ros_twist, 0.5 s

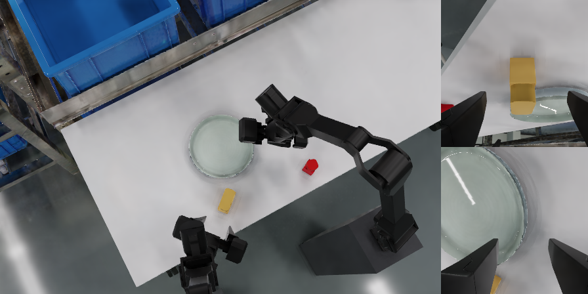R 371 -100 96, 16 30 -94, -46 -82 -34, 40. L 232 115 73, 42 -49 -76, 77 64 1, 64. Camera 105 174 1475, 21 -12 -97, -47 -88 0

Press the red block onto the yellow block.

right_twist: {linear: {x: -0.091, y: -0.091, z: 0.005}, angular: {x: 0.20, y: 0.38, z: -0.81}}
right_gripper: {position: 0.052}
left_twist: {linear: {x: 0.052, y: -0.058, z: -0.069}, angular: {x: -0.01, y: 0.00, z: 0.01}}
left_gripper: {position: 0.054}
